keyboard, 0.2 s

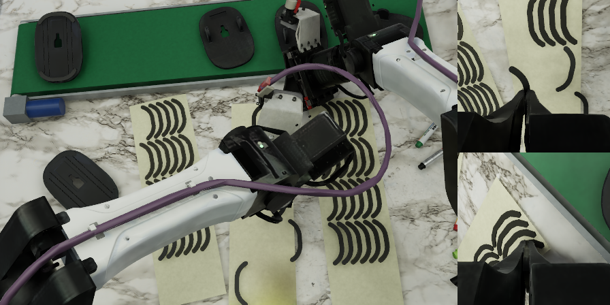R 15 834 430, -76 64 12, 58 59 57, 0. L -35 774 266, -12 86 49, 97 20 -12, 4. Camera 852, -9 92 38, 100 9 0

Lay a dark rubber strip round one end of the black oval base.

L> a29 r2 s3 k1 e4 j1 x4
